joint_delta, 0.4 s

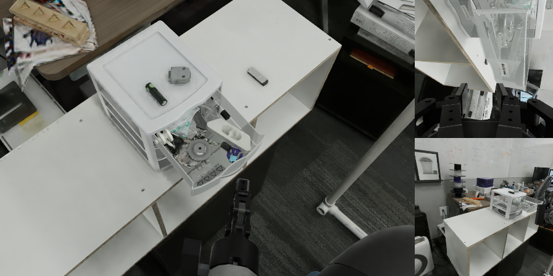R joints -182 -56 146 -241 -134 -70, 444 -55 113, 61 -71 -35, 23 -26 94, 35. Camera 316 141 785, 34 -30 -89, -65 -76 1

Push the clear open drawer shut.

R499501489508500500501
